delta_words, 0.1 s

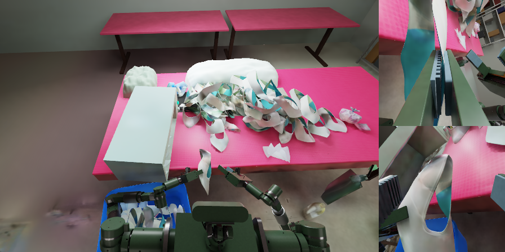R 198 972 498, -59 28 76, 66 70 26, 86. L 55 994 486, 78 36 51, 51 -83 -20, 3. Camera 1132, -1 76 65, 100 1 0

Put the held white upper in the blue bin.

R down 2 away 1 tipaway 0 L left 35 down 42 near 22 ccw 4 tipleft 1 close 3
